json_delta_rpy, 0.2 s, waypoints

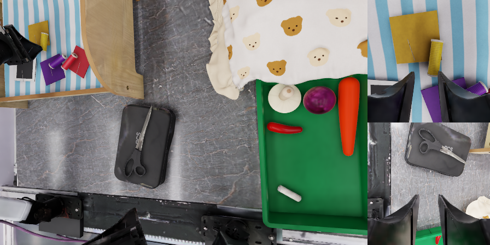R 100 -116 261, 23 60 -77, 92 12 37, 29. L 520 300 130, 66 4 -75, 0 -100 -6, 33. Camera 301 -349 675, -1 29 -96, 1 -96 -29

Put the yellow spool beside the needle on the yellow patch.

{"right": {"position": {"x": 0.0, "y": 0.0, "z": -0.1}, "rotation": {"roll": -0.1, "pitch": 0.1, "yaw": 0.0}}, "left": {"position": {"x": -18.5, "y": -11.2, "z": 44.4}, "rotation": {"roll": 0.0, "pitch": 0.4, "yaw": -0.5}, "grip": 0.40}}
